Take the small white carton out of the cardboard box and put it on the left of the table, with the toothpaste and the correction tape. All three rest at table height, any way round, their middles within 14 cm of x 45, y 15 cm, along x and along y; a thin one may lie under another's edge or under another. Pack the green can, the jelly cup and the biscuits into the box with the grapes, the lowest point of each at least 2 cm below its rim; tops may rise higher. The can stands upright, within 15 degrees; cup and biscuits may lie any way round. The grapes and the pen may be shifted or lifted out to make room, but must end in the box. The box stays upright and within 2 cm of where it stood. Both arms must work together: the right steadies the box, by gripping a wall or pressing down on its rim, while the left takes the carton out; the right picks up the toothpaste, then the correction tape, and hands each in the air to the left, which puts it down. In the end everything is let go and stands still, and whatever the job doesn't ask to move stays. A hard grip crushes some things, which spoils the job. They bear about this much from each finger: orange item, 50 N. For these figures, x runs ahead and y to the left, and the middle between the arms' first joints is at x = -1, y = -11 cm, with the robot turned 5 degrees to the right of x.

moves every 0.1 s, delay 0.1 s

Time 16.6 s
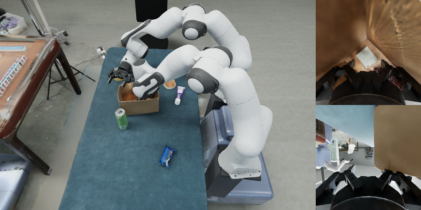C553 R436735464463513408593499462085e548649496 L485770456510599495439502421085e550638394

R502503500
R502503500
R502503500 L499503500
R502503500 L499503500
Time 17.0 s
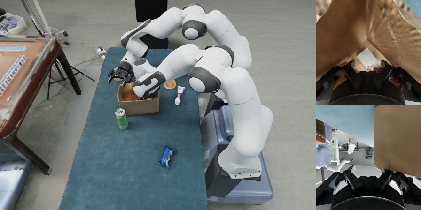C553 R436735464463513408593499462085e548649496 L486769455510599495439502421085e550637394

R502503500 L499503500
R502503500 L499503500
R502503500 L499503500
R502503500 L499503500
R502503500 L499503500
R502503500 L499502500
R502503500 L499502500
R502503500 L499502500
R502503500 L499502500
R502503500 L499502500
R502503500 L499502500
R502503500
R502503500
R502503500
R502503500
R502503500 L499504501
R502503500 L499507501
R502503500 L499508501
R502503500 L499510502
R502503500 L499510502
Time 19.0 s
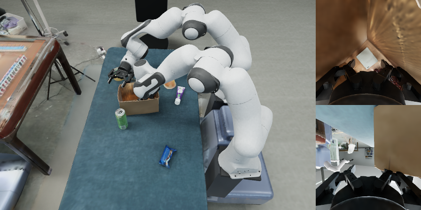C553 R436735464463513408593499462085e548649496 L486771455510599495439502421085e550638394

R502503500 L499509503
R502503500 L499506503
R502503500 L499503503
R502503500 L498500503
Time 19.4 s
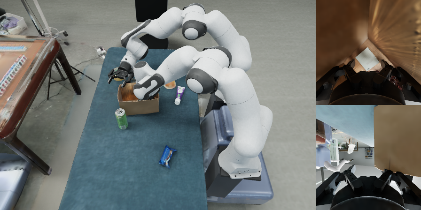C553 R436735464463513408593499463085e548649496 L486774455510599495438502421085e549639395

R502503500 L498499503
R502503500 L498499503
R502503500 L498499503
R502503500 L498498503
R502503500 L498498503
R502503500 L499498503
